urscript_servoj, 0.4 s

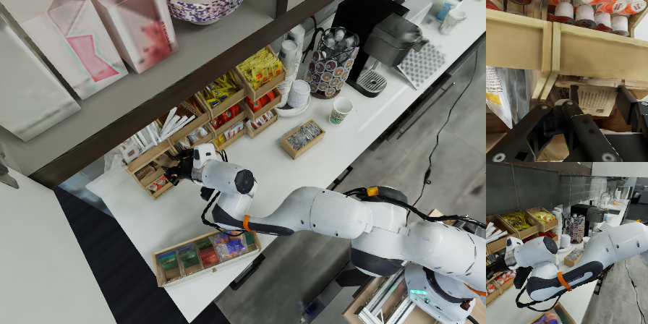R joints 36 70 -17 -51 9 181 8, 866 452 206, 81 33 -48, -38 93 -1, 43. Camera 390 517 1037, 33 -29 -90, -65 -76 0
servoj([0.6332, 1.2131, -0.2914, -0.8881, 0.1494, 3.1565, 0.1342])
rq_move(130)

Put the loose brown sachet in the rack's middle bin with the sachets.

servoj([0.5898, 1.3209, -0.2899, -0.7023, 0.1523, 3.0952, 0.1477])
rq_move(244)
